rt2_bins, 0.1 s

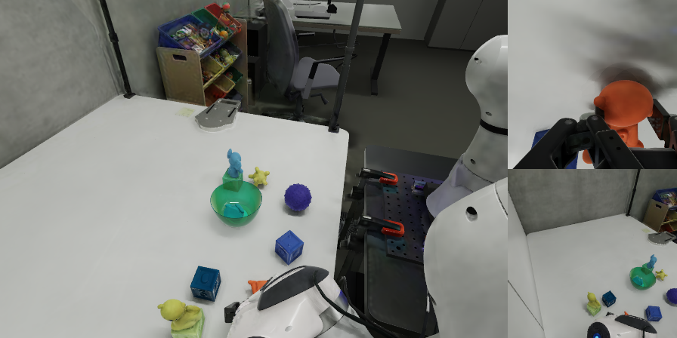R 414 289 23, 14 -55 -83, 94 34 -7, 47. Camera 347 554 663, 22 -73 -65, -96 -29 0

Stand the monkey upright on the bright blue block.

0 128 128 128 128 128 128 234
